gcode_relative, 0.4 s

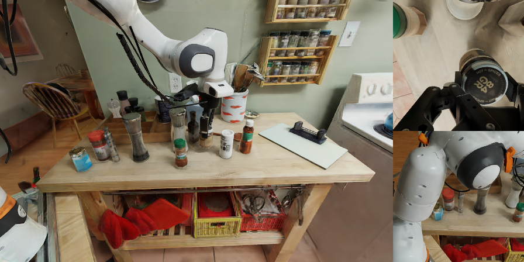R 620 -89 99, -4 4 -100, 83 55 -1, 57. Camera 244 -486 428, 54 67 -51, 77 -64 -2

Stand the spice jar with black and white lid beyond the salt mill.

G91 G1 X-0.1 Y0.3 Z-12.9 A0.0 B0.0 C0.0 S17.4
